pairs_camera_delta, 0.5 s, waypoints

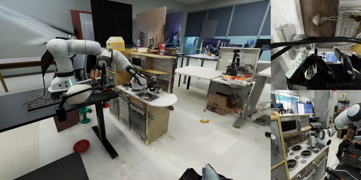R 255 -56 1407, 89 -2 45, 13 -94 -31, 55. Camera 590, 0 -93 -38

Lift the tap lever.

position x=+10 y=+11 z=-6 rotation rx=+0.3 ry=+1.4 rz=-0.7 grip=-1
